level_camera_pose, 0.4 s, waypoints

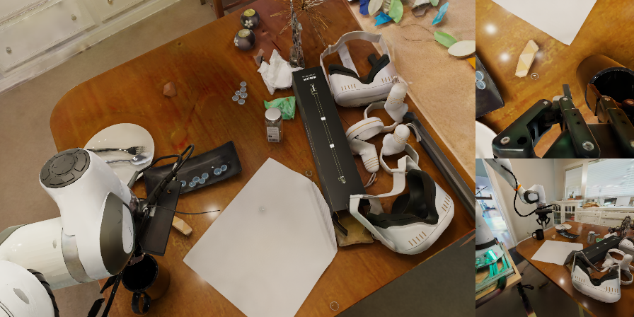R -293 739 247, 0 100 1, -16 1 -99, 26. Camera 866, -12 85 51, 99 13 0
R427685312500600501484501401026

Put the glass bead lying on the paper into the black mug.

R465686329500600500472500404038
